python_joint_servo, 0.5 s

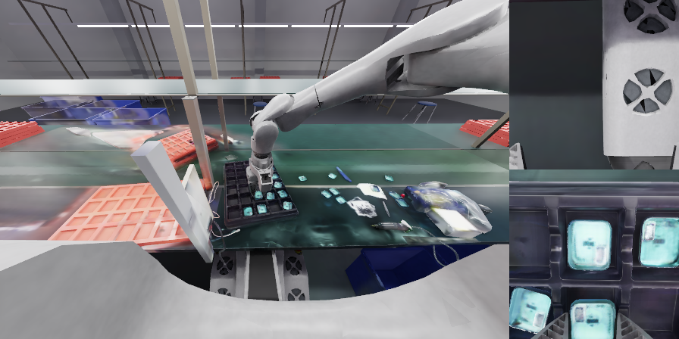R joints 24 -18 -124 -100 -9 20 54, 210 9 70, 15 3 -99, -20 98 0, 35. L joints 151 1 -9 -121 -1 33 -8, -176 288 -242, 37 0 -93, 0 -100 0, 118. Base. Camera -229 24 564, 78 0 -63, 0 -100 0
right.servo_j([0.412, -0.318, -2.168, -1.744, -0.154, 0.341, 0.941])
right.gripper.move(0.035)
left.servo_j([2.634, 0.016, -0.150, -2.113, -0.012, 0.574, -0.144])
left.gripper.move(0.118)
base.move(0.000, 0.000, 0.000)

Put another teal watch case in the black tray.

right.servo_j([0.411, -0.317, -2.169, -1.744, -0.155, 0.331, 0.942])
right.gripper.move(0.046)
